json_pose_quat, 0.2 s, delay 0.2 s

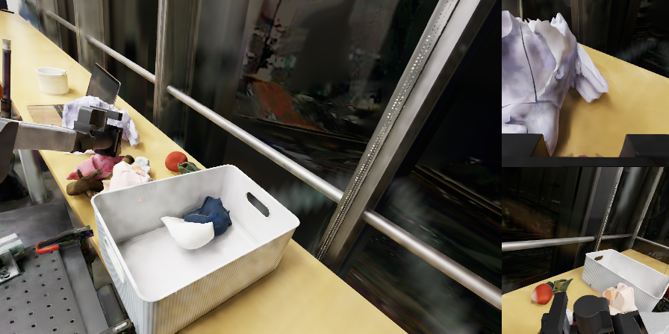R 504 511 35, 63 67 -40, 73 -68 0, 25. Camera 281 -387 560, 62 62 -49, 77 -60 22
{"arm": {"position": [0.504, 0.511, 0.035], "rotation": [0.218, -0.768, -0.333, -0.502], "gripper": 0.025}}

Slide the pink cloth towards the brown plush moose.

{"arm": {"position": [0.498, 0.507, 0.060], "rotation": [0.218, -0.769, -0.333, -0.500]}}
